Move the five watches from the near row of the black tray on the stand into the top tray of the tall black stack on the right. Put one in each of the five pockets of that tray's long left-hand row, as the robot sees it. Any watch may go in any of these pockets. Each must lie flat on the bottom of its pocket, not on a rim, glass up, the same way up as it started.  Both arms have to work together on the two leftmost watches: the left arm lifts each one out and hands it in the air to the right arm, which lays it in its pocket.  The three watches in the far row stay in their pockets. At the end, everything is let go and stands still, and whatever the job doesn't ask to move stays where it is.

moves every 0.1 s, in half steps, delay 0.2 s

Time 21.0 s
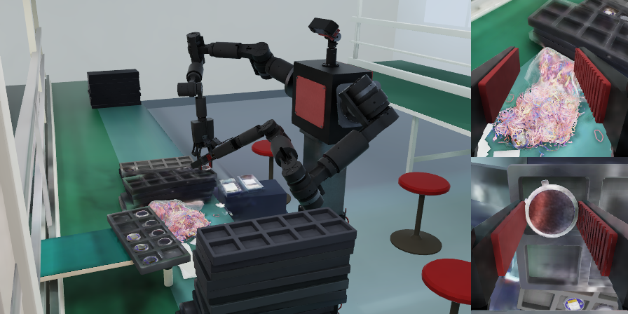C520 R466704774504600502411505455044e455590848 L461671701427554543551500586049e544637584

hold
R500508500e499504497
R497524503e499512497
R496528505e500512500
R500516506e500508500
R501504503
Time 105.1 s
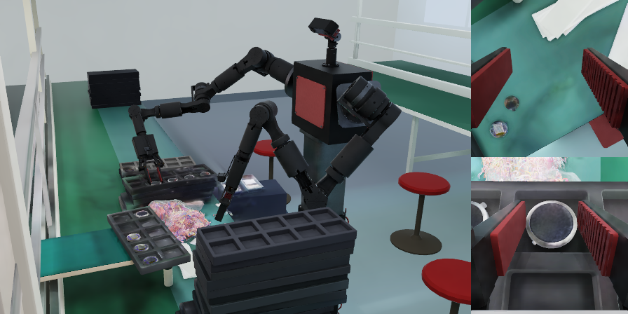C520 R413710746532571437411499454044e462639819 L486683612467594506518500598061e561662598

hold
hold
hold
R500500500500500500509
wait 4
R500500500500500500514
hold
hold
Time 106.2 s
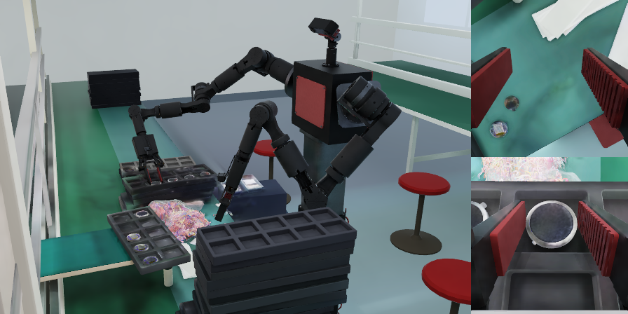C520 R413710746532571437411499454046e462639819 L486683612467594506518500598061e561662598

hold
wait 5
R500500500500500500489
R500500500500500500489
R500500500500500500491
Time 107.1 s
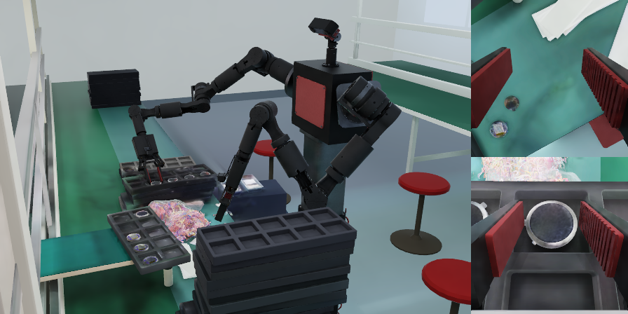C520 R413710746532571437411499454048e462639819 L486683612467594506518500598061e561662598

R500500500500500500494
R500500500500500500494
R500500500500500500494
R500500500500500500504
hold
hold
R500500500500500500509
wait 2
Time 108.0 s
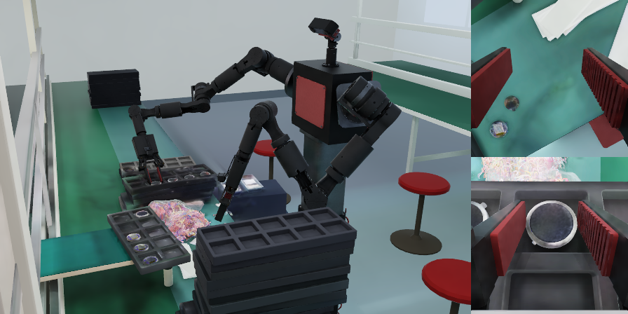C520 R413710746532571437411499454044e462639819 L486683612467594506518500598061e561662598

hold
hold
R500500500500500500514
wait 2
R500500500500500500496
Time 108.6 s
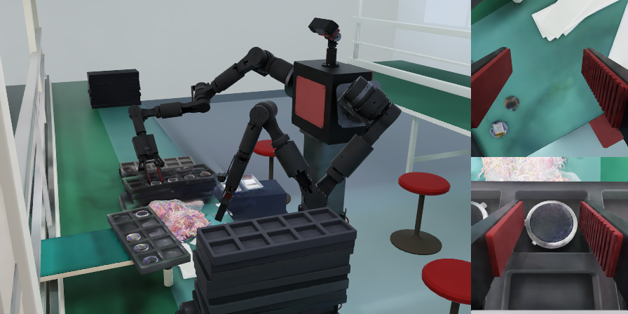C520 R413710746532571437411499454048e462639819 L486683612467594506518500598061e561662598

hold
hold
hold
hold
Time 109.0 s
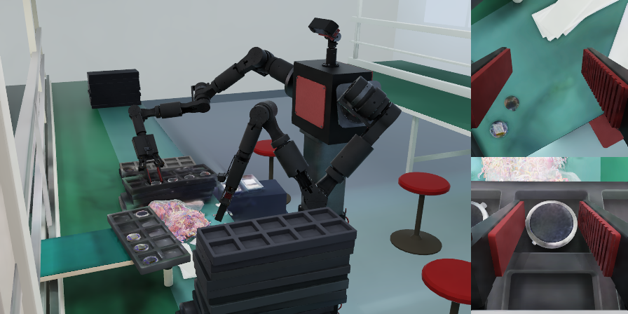C520 R413710746532571437411499454046e462639819 L486683612467594506518500598061e561662598

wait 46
R500500500500500500504
hold
hold
hold
hold
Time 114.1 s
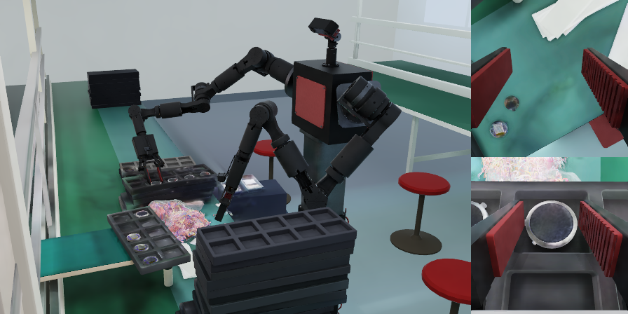C520 R413710746532571437411499454047e462639819 L486683612467594506518500598061e561662598

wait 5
R500500500500500500490
R500500500500500500490
R500500500500500500493
R500500500500500500494
